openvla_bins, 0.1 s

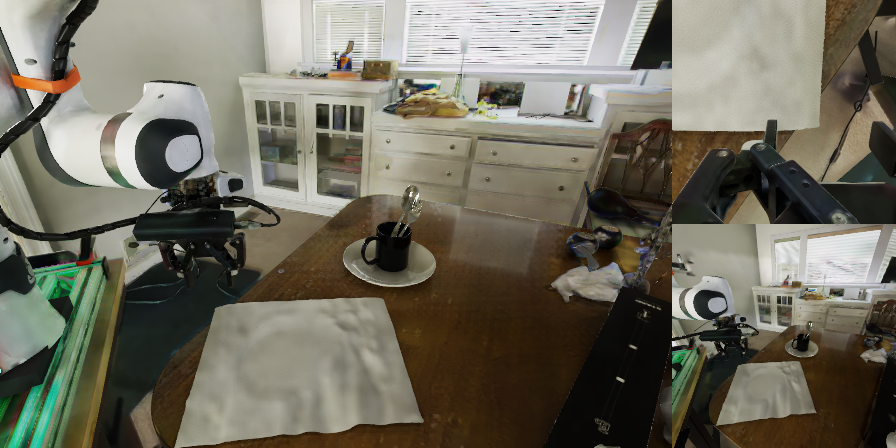R -232 111 639, 0 90 44, -100 4 -8, 71. Camera 473, 0 -89 -45

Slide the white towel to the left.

128 128 128 128 128 128 201
